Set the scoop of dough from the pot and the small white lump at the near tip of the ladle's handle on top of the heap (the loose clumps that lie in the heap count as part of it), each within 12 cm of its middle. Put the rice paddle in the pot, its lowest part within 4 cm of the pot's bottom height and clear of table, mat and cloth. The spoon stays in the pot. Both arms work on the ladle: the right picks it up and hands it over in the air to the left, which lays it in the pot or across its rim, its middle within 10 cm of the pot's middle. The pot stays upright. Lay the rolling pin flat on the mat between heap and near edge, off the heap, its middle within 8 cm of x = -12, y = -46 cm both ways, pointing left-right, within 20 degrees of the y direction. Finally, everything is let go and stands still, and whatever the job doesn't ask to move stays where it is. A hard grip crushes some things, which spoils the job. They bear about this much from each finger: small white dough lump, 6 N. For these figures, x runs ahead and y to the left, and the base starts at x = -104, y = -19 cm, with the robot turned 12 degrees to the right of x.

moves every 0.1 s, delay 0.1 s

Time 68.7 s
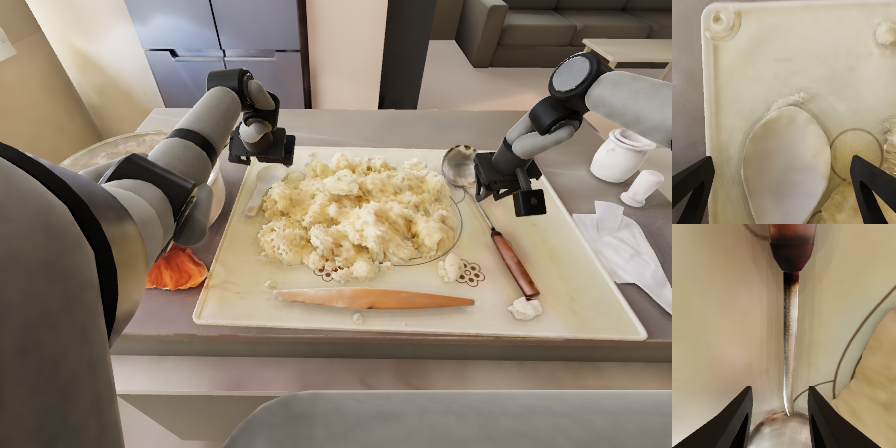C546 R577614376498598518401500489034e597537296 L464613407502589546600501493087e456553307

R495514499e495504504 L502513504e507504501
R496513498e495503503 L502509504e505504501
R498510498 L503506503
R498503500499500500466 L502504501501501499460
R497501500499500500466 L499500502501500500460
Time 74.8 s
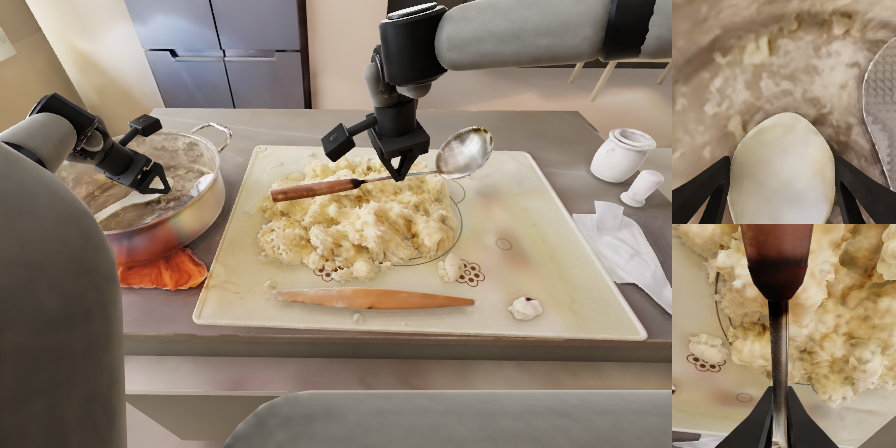C546 R527586360518598504481499598008e574507297 L404615390521589540587501452065e431543294

R495499498 L504504501
R497498499 L502500501501502500518
L500498501501501500518
L499498501501501500517
L499498501
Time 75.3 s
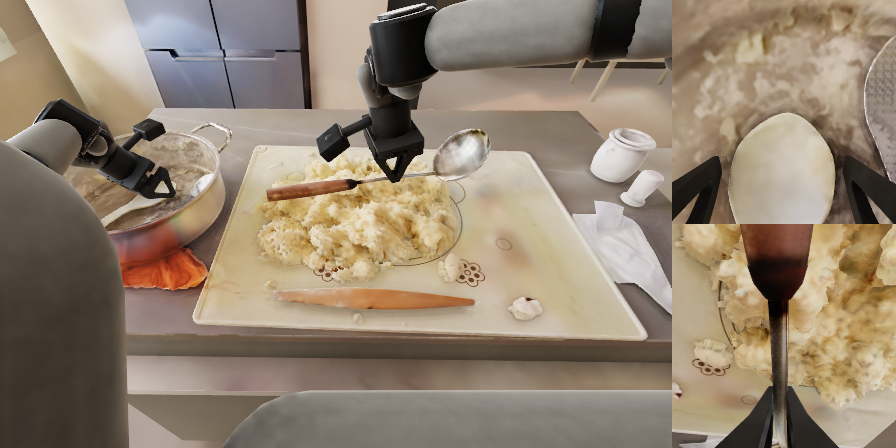C546 R525586359518598504482500598008e573507298 L405616390522589540587501451079e431544294

L500498501
hold
L499498500
L499498500
hold
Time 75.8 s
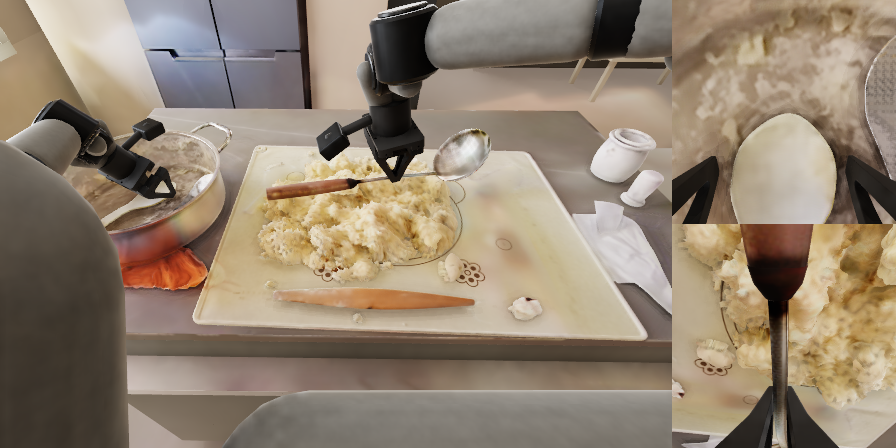C546 R525585359518598503483501599008e573507298 L405616391522589541587501450081e431544294

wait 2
L501488501
L503477503
L505461501500501499500
L509446501501502498500
L514440496502505498467
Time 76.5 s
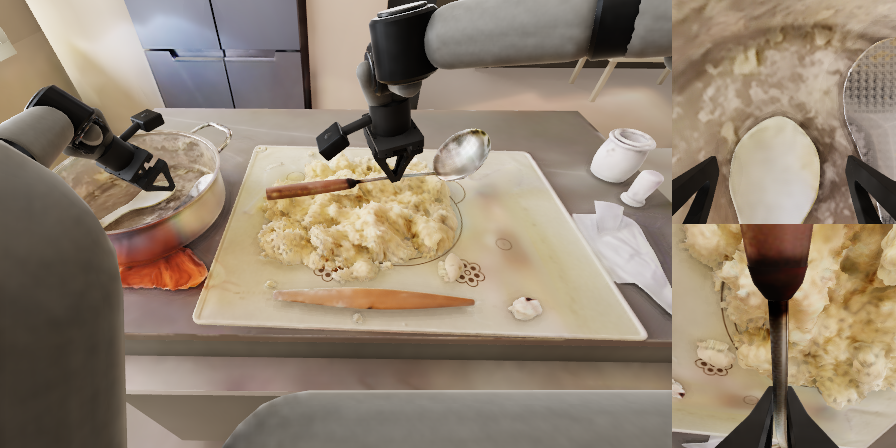C546 R525585359518598502483501599008e573507298 L408606391525588540585499448081e428539290

L518443489502508497467
L522449483502509496479
L521450481503509496500
L528457478503510495500
L534464476503512495500
